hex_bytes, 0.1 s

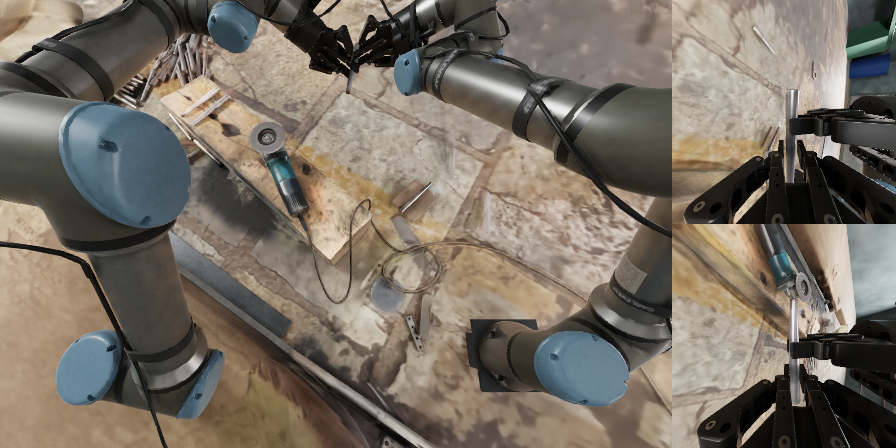R 53 531 627, -76 64 12, -64 -77 10, 17. L 36 534 593, 76 64 -12, 63 -77 -12, 23. Camera 873, 0 94 33, 100 0 0

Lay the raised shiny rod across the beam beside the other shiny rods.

800800800800800800FF5800800800800800800FF5
